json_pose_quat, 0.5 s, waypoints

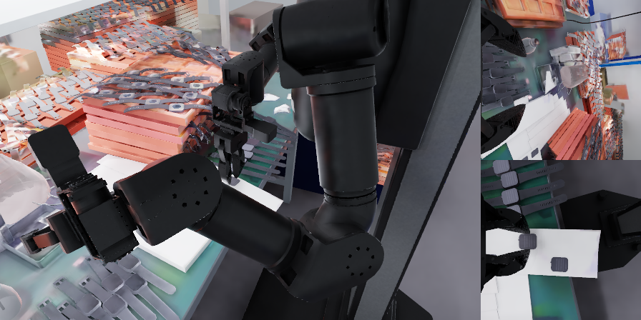R 255 0 37, 0 0 -100, 23 97 0, 33. L 378 434 237, 74 -34 -58, -42 -91 0, 92. Camera -62 728 683, 30 -75 -59, -93 -37 0
{"right": {"position": [0.255, 0.000, 0.037], "rotation": [0.001, -0.117, -0.993, 0.001], "gripper": 0.033}, "left": {"position": [0.378, 0.434, 0.237], "rotation": [0.099, 0.867, -0.190, 0.449], "gripper": 0.092}}

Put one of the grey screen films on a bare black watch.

{"right": {"position": [0.277, -0.187, 0.042], "rotation": [-0.001, -0.043, -0.999, -0.004], "gripper": 0.028}}
